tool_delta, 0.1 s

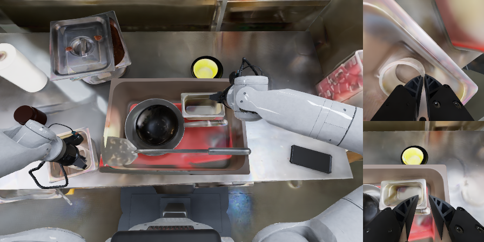R 175 673 309, 1 91 42, 100 0 -1, 25. L -363 798 99, 14 99 -8, 84 -16 -52, 7. Camera 857, 2 95 32, 100 -2 0

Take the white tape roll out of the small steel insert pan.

R500500500500500500499 L501506452501501497493
